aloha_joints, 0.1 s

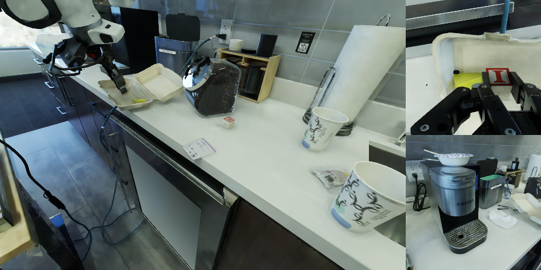R joints 8 -11 -16 -157 25 164 -26, 464 -62 76, 34 12 -93, 9 98 16, 30. Camera 208 -676 302, 64 52 -57, 66 -74 7
[0.136, -0.184, -0.287, -2.733, 0.431, 2.870, -0.448, 0.33]

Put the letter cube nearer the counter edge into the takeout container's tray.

[0.233, -0.062, -0.338, -2.713, 0.649, 2.974, -0.631, 0.00]
